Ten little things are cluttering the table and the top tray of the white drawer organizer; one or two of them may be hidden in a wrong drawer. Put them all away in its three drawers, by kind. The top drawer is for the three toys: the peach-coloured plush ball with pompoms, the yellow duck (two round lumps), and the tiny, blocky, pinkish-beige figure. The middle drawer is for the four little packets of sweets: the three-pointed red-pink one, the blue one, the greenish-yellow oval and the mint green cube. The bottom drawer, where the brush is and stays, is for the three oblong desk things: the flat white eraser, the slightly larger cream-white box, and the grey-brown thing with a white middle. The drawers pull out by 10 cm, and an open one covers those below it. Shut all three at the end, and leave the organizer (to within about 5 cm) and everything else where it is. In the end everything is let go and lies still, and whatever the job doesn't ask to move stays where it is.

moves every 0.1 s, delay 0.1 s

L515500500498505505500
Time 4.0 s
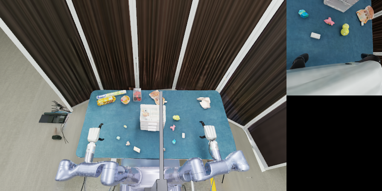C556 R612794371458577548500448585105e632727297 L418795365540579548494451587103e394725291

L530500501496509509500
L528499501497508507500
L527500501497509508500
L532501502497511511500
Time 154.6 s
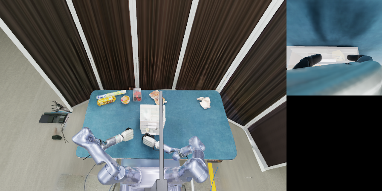C556 R509834373501570571400500502053e590761329 L462820371472586543595520523049e415716332

R500499514
R500499508
R500499507
R500499507
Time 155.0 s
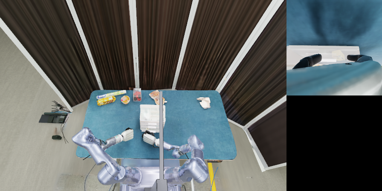C556 R509834378502570571400500502053e588760331 L462820371472586543595520523049e415716332

R500499508
R500499508
R500499508
R500499506
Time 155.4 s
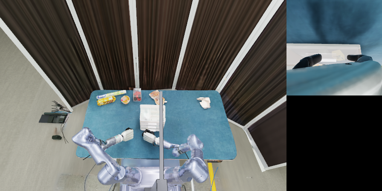C556 R509834381502570571400500502053e587759332 L462820371472586543595520523049e415716332

R500500503
hold
hold
hold
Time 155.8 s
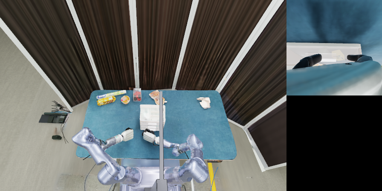C556 R509834382501570571400500502053e587759332 L462820371472586543595520523049e415716332

R500499494
R500499486
R500493480
R501487479
R502476478499501501523
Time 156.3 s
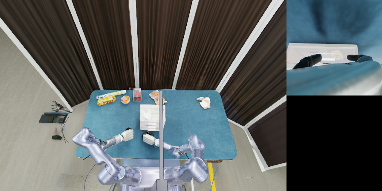C556 R508831374501569572400501501053e591758331 L462820371472586543595520523049e415716332

R503469476499501501523
R502481486499501501512
R503496497499501501505
R502501501
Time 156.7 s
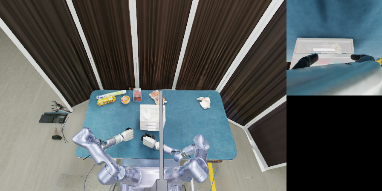C556 R509823368501569572400499502068e596756330 L462820371472586543595520523049e415716332

hold
hold
hold
hold
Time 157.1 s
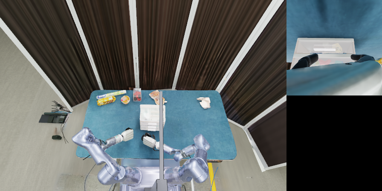C556 R509823369501569572400499502068e597756330 L462820371472586543595520523049e415716332

hold
hold
hold
hold
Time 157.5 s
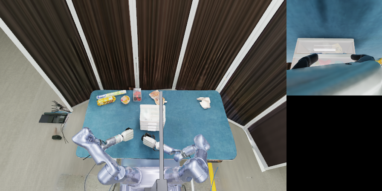C556 R509823368501569572400499502068e597756330 L462820371472586543595520523049e415716332

hold
hold
hold
hold
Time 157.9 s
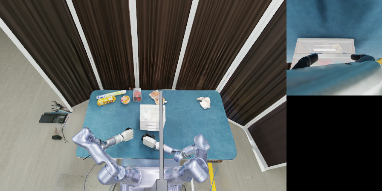C556 R509823368501569572400499502068e597756330 L462820371472586543595520523049e415716332

hold
hold
hold
hold
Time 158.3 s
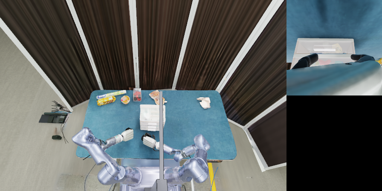C556 R509823368501569572400499502068e597756330 L462820371472586543595520523049e415716332

done
